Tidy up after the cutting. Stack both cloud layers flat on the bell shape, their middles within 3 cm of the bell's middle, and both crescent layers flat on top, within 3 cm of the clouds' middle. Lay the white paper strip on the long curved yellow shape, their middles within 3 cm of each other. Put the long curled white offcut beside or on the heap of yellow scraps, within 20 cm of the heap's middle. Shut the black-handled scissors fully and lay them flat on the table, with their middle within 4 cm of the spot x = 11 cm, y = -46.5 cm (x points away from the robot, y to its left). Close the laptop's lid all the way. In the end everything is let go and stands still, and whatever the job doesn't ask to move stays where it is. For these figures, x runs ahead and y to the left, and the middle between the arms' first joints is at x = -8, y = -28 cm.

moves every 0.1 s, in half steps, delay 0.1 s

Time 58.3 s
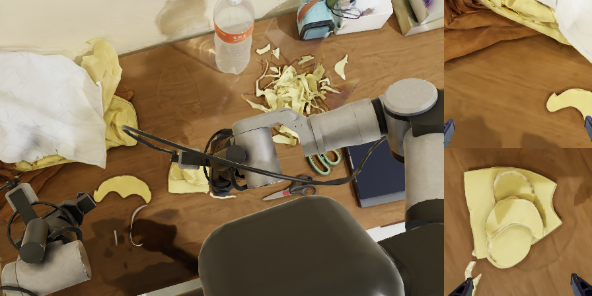C580 R495777291464593503509500600078e577687296 L410759263472587540581499559104e450716178

R623474497495530493505 L484556376495442495483e544472423
R625474499497532493507e607472467 L493552372496442497476
R625474497497532493505e606466458 L497546373496440497484
R625474497497532493507 L500540371496440497477e558466447
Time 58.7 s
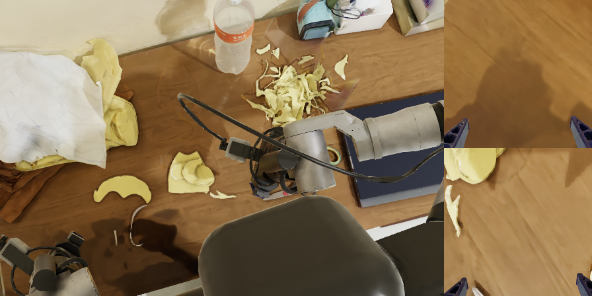C580 R521772291470595509532501595086e598680291 L407770238462590523550499587077e460711166

R624474501497532493505 L500538371498442498485e543460448
R625476499497532495507 L502532390496454497483
R625476499497532493505 L503526407496460497490
R621476498497530493507 L498516440498472500491e503478476
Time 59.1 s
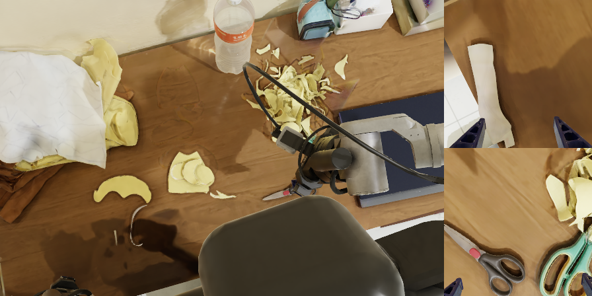C580 R547767292477596513553501585094e616666283 L407777214458591506513500599053e470705158

R616476499497530495505 L500512459498482500500e479478471
R598480498497526495506 L501504484
R580484498497520493500 L503502495
R549490498499512496500 Le469486481
